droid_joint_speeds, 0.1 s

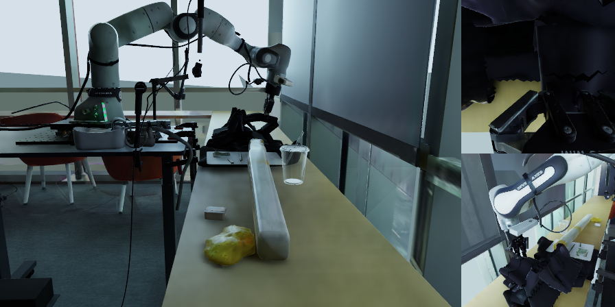R joints 20 66 -2 -53 6 106 16, 678 252 141, -24 0 -97, -1 100 0, 30. Camera 512 -1566 365, 0 98 -22, 100 0 0

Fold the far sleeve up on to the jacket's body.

[-0.01, 0.08, 0.00, 0.08, 0.00, 0.00, 0.00, 1.00]
